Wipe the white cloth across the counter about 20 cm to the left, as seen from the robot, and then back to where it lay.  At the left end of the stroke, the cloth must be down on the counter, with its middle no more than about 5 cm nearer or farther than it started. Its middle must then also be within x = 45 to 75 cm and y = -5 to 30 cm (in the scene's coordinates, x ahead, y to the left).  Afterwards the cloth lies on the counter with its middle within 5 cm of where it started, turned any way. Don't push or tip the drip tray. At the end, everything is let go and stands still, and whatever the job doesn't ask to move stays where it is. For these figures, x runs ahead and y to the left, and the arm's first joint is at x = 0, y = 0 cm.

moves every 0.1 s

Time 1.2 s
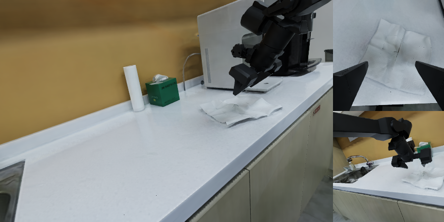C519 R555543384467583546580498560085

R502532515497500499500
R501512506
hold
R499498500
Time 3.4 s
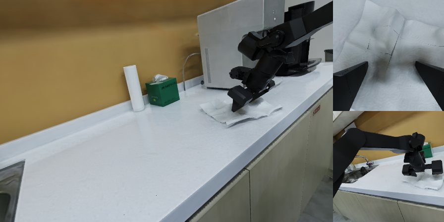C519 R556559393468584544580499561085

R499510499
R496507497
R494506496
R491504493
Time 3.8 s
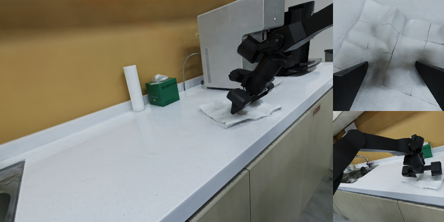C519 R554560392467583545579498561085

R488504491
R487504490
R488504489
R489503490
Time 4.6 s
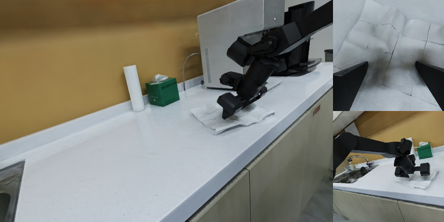C519 R545560385467583545579498561085

R488503490
R488503490
R488504490
R488503490
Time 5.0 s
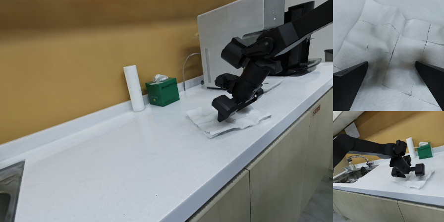C519 R540560381467583546579498561085

R488504490
R488503491
R489503491
R488503490
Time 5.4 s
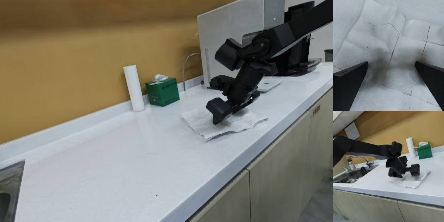C519 R535560378467583546579498561085

R489504490
R488503490
R488503490
R488503490
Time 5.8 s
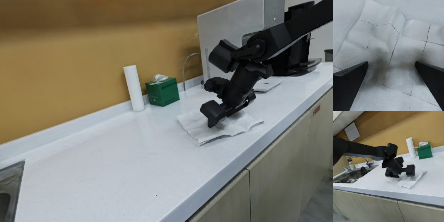C519 R531560375467583546579498561085

R489503491
R489503491
R488503490
R489503491
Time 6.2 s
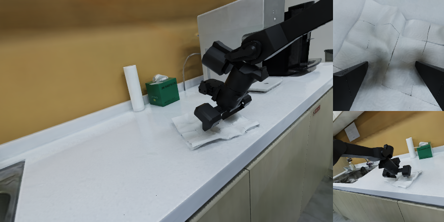C519 R526560370467583546579498561085

R490503492
R491503493
R492503493
R492503493
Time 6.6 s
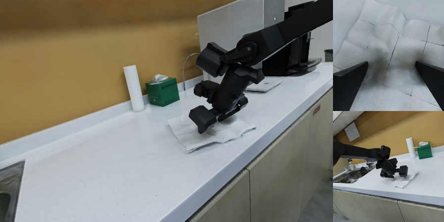C519 R522560368467583546579498561085

R493503494
R494503495
R495503495
R495503495
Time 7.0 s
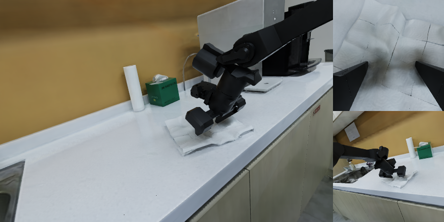C519 R520560366467583546579498561085

R496503496
R497503497
R497503497
R496504496
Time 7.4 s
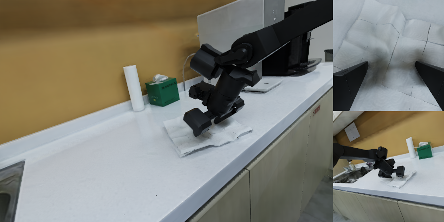C519 R519560365467583546579498561085

R496503496
R497503497
R497503497
R496503496
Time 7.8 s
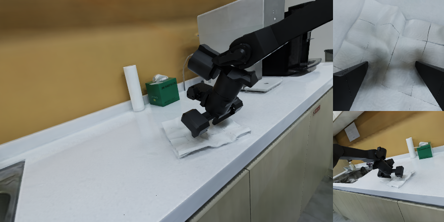C519 R517560364467583546579498561085

R496502496
R497503496
R497503497
R497504497
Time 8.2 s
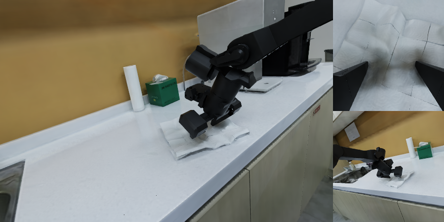C519 R516560363467583546579498561085

R498502497
R499502498
R501504499
R500503499
R501503499
R501503499
R500503499
R500502499
hold
R505501503
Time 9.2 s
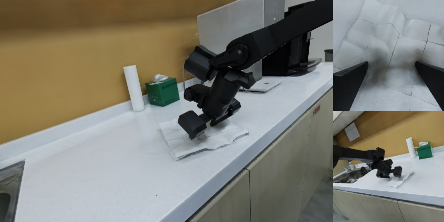C519 R515560362467583546579498561085

R510501507
R513502508
R515501510
R514501510
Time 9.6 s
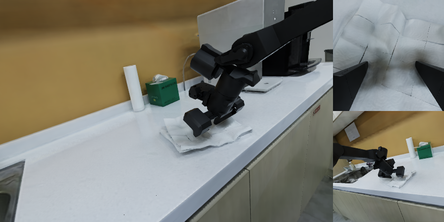C519 R519560365467583545579499561086

R514501510
R514501510
R514502509
R514501509
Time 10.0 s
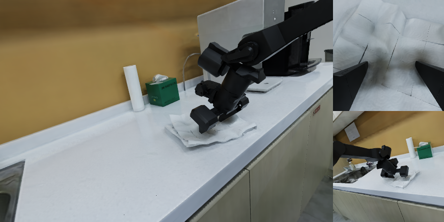C519 R524560369467583545579499561086

R513501510
R514501510
R514500510
R513501509
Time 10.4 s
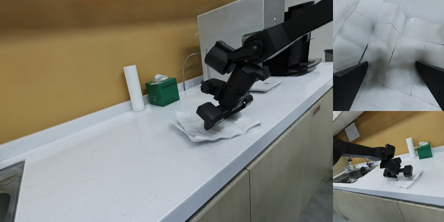C519 R529560372467583545579499561086

R514500510
R514501509
R514501510
R514501510
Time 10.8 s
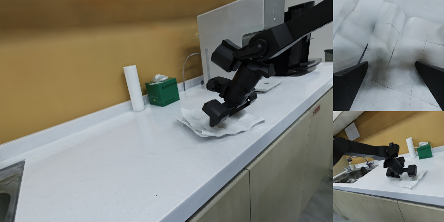C519 R533560376466583545579499561086

R514501510
R514501509
R514501509
R513500509
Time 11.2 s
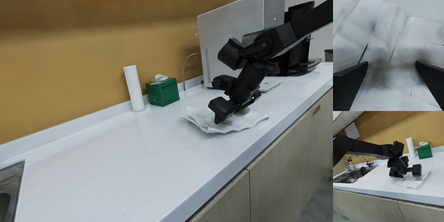C519 R538560380466583545579499561086

R513500510
R513501510
R514501510
R514501510
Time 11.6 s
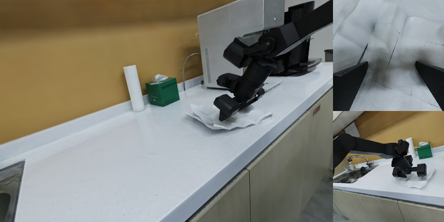C519 R543560383466583545579499561086

R513500510
R513500509
R514500509
R514501509
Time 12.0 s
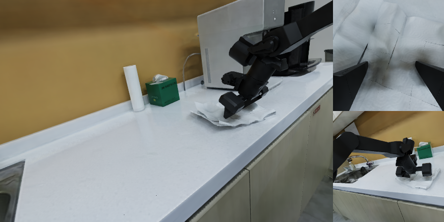C519 R548560387466583544579499561086

R514501510
R514500510
R514501510
R514500510
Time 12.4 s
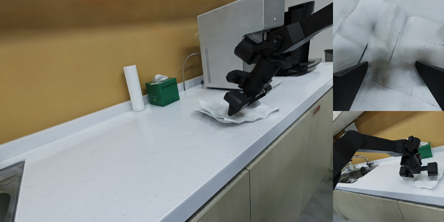C519 R552560391466583544579500561086

R512500508
R510498507
R507492505
R504487503
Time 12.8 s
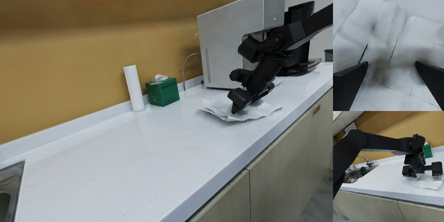C519 R556560393467584543579500561086

R502484502
R500482502
R500481501
R501480500
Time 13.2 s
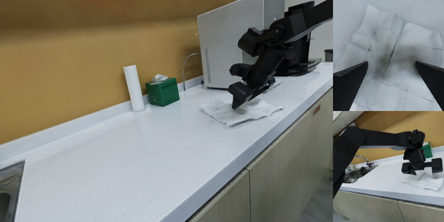C519 R556555392467584543579500561086

R502480499
R503481498
R502486499
R501492501
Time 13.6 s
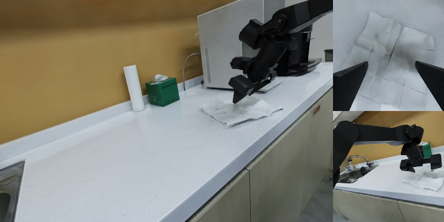C519 R557550392467584543579500561086

R500495502
R500496502
R500495502
R500496501
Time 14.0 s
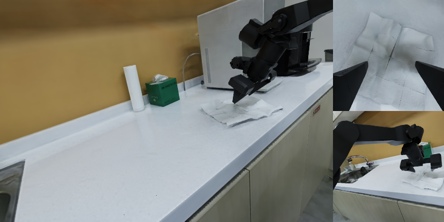C519 R557550392467584543579499561086

R500497501
R501498501
hold
hold
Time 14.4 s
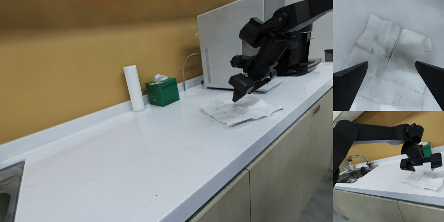C519 R557549392467584544579499561086

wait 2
R504493496
R511474484
R523456471
R529448461
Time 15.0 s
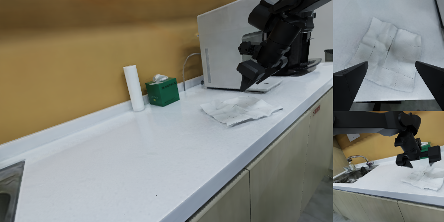C519 R563537385467583544580499560086

R527454461
R518470471
R508488487
R502499497
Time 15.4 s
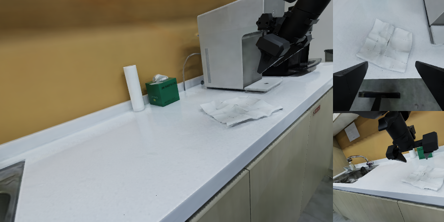C519 R570526376467583545580499560086

hold
hold
hold
hold
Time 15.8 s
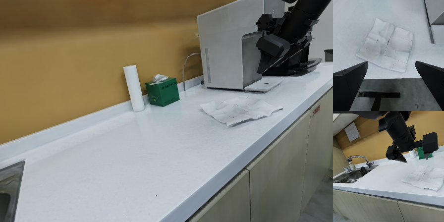C519 R570526376467583545580499560086

hold
hold
hold
hold
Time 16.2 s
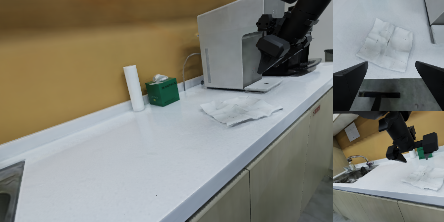C519 R570526376467583544580499561086

hold
hold
hold
hold
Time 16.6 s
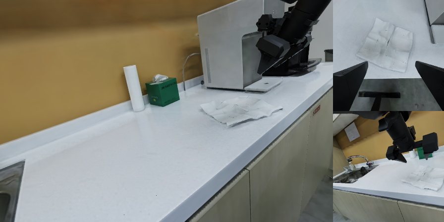C519 R570526376467583544580499561086

done
